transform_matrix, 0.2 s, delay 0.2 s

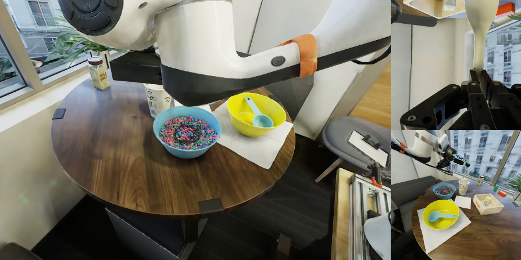R 751 93 240, 43 -82 -37, 88 47 0, 9. Camera 413 503 404, 34 -66 -67, -84 -53 9
matrix: -0.177 0.884 0.432 0.751 0.330 0.467 -0.820 0.093 -0.927 -0.003 -0.375 0.240; gripper: 0.009

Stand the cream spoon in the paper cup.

matrix: -0.130 0.897 0.423 0.759 0.261 0.443 -0.858 0.098 -0.957 -0.001 -0.291 0.239; gripper: 0.000
